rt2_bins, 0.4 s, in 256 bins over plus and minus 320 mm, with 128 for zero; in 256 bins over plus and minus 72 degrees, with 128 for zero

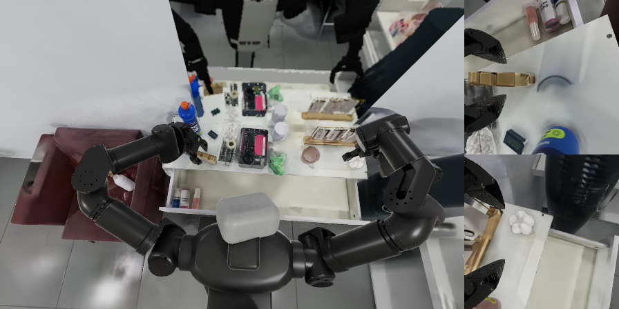R 420 -518 117, 9 -21 -97, -27 94 -22, 92. L 412 192 42, -6 -26 -97, 96 -28 1, 59. Camera 58 32 1018, 36 2 -93, 6 -100 0

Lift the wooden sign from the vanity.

0 128 128 128 128 128 128 0 128 127 127 128 128 128 234
